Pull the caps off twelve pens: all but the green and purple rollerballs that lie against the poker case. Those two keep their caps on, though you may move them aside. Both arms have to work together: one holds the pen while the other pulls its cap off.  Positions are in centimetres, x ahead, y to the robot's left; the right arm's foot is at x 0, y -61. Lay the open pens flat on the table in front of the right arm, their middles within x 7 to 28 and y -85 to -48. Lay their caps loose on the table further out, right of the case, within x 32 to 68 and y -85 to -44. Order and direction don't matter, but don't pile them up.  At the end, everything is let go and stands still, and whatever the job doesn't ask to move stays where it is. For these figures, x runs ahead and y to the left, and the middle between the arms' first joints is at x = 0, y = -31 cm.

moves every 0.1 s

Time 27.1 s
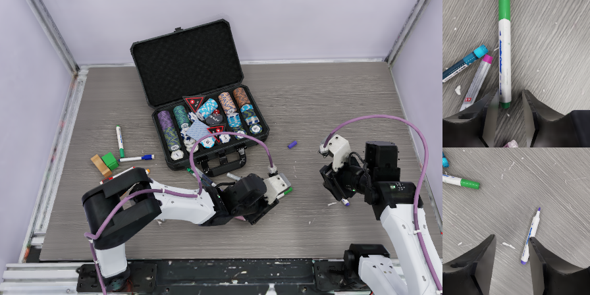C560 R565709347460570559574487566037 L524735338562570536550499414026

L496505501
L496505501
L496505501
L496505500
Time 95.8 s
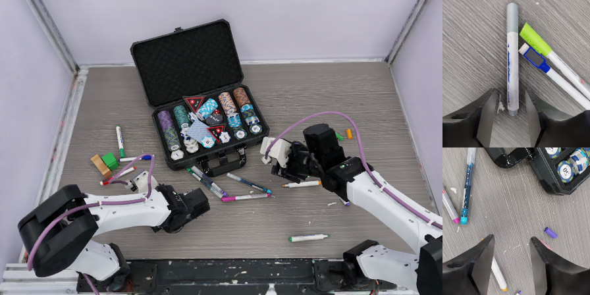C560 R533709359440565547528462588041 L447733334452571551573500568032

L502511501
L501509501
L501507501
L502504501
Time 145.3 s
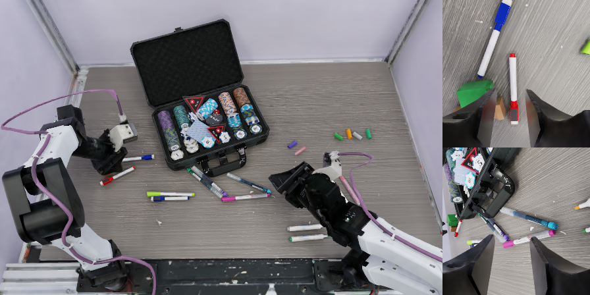C560 R532713348466548581563576482041 L420723367547584528548502412032

R503498505502505501500 L502502499500499497500
R503498504502504501500 L502502499500499497500
R502499502502503501500 L502501499499499497500
hold
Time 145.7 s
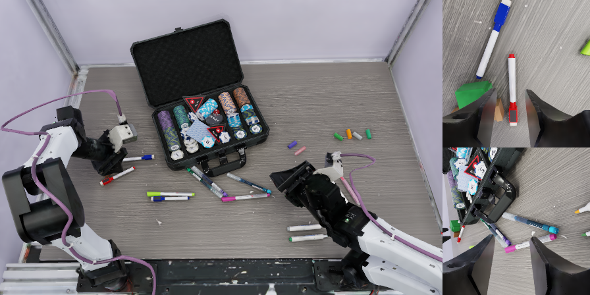C560 R532712349468545583561577481041 L420723367549583528548501412032

hold
hold
hold
hold
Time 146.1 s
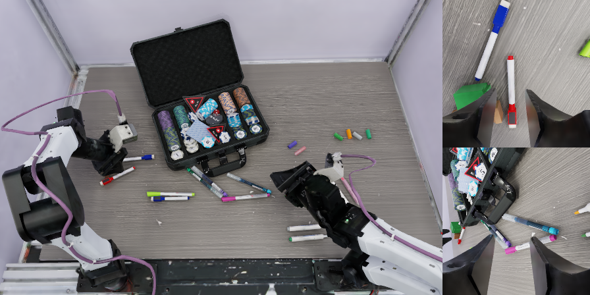C560 R532712350469545584561577481041 L420724367550582528548500412032

hold
L504503503498499504500
L510508506496499507500
L514514509495499511494
L514518511494498513494
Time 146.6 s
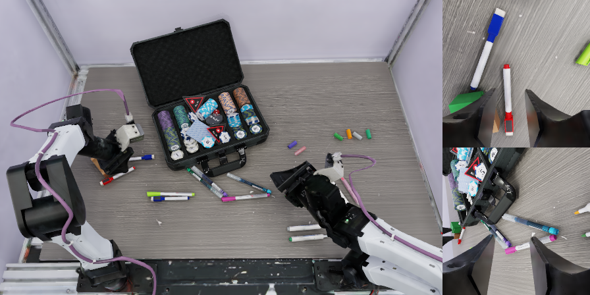C560 R532712350469545584561577481041 L425726368548585524547498412029

L507520511495496513495
L500519510497495512500
L496516509498496511500
L495514507500497509500
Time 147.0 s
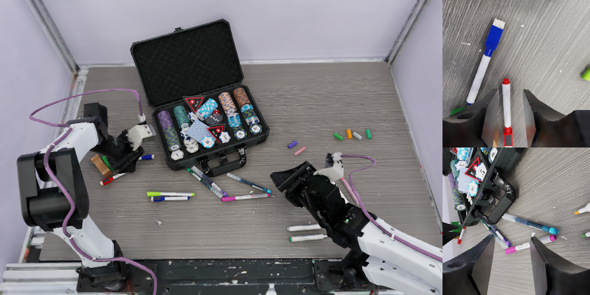C560 R532712350469545584561577481041 L427731369541589521549497413026

L495513505500498507500
L495513503501498506500
L496513501500499505500
L497514499500499505500
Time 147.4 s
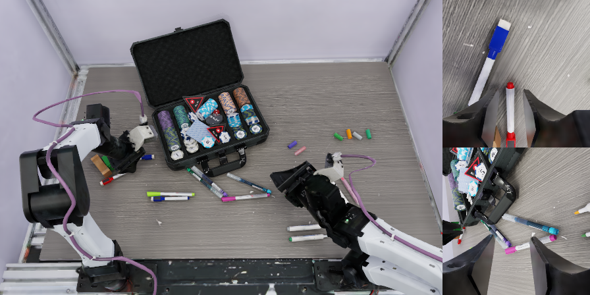C560 R532712350469545584561577481041 L427733371540589522550499414026

L497513500500500505500
L497511500500500505500
L497509500500500505500
L498506499500500504500
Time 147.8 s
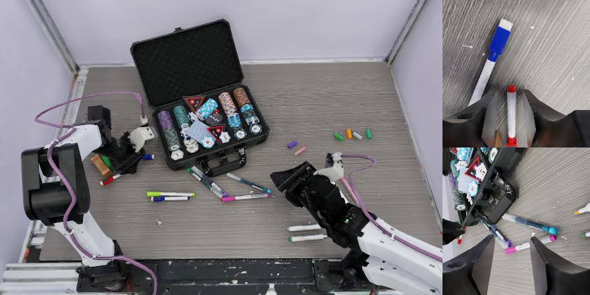C560 R532712350469545584561577481041 L426735371539589522551499414026

L498505499500500504500
L498505498499500504500
L498505498499500504500
L498504498499500504500
